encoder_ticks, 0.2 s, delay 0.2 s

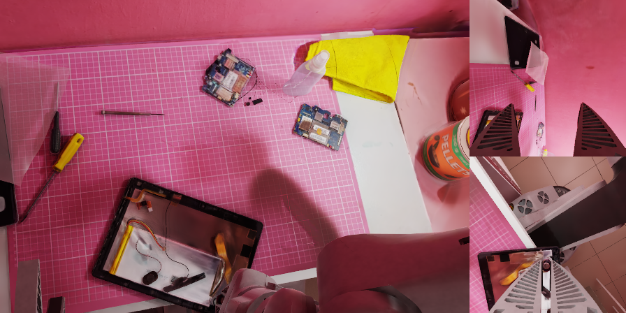R joints 26 -16 -123 -121 -31 37 43, 292 23 40, 3 6 -100, -85 53 1, 14. L joints 154 -17 -13 -164 -98 21 25, 360 254 180, 93 -2 -36, 36 -1 93, 119. Camera 370 124 739, 21 -21 -96, -16 -97 18
2347,1871,649,672,1694,2466,2533,14,3803,1850,1896,177,932,2291,2331,119

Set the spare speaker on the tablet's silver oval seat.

2341,1873,648,671,1692,2458,2538,10,3803,1850,1896,177,932,2291,2331,119
